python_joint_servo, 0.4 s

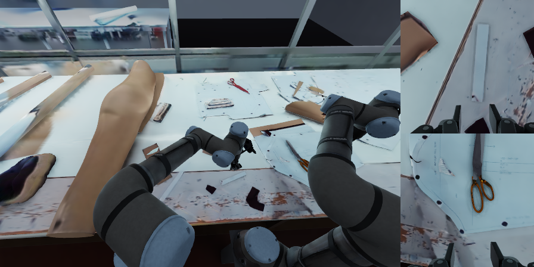R joints -129 -103 -80 -88 90 -51, 372 -721 302, 0 0 -100, 21 -98 0, 45. L joints -127 -103 -100 -65 89 28, 368 -199 169, 1 -3 -100, -91 -42 0, 36. Camera -57 -1 961, 64 -4 -77, -6 -100 1
right.servo_j([-2.248, -1.790, -1.393, -1.533, 1.567, -0.894])
right.gripper.move(0.045)
left.servo_j([-2.214, -1.801, -1.747, -1.141, 1.555, 0.484])
left.gripper.move(0.036)

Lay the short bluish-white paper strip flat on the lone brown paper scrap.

right.servo_j([-2.248, -1.790, -1.391, -1.533, 1.567, -0.894])
left.servo_j([-2.289, -1.991, -1.719, -1.003, 1.572, 0.495])
